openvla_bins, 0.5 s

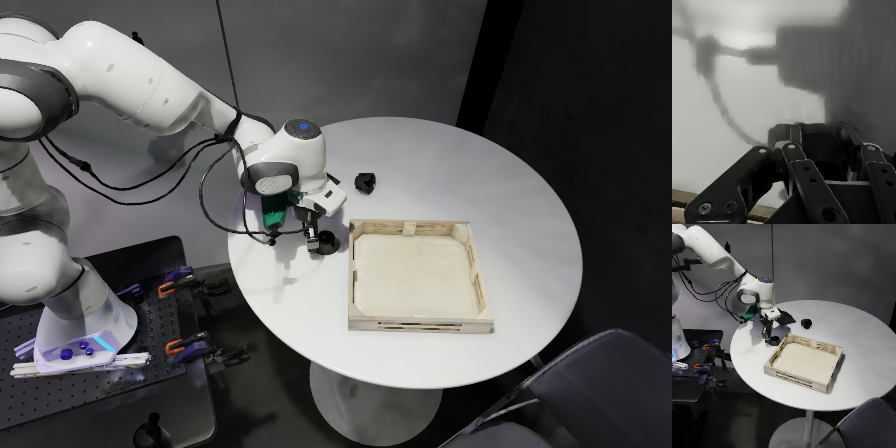R -64 44 1048, -1 65 76, -17 -75 64, 35. Camera 837, 0 -66 -75

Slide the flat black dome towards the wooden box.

128 128 128 128 128 128 108
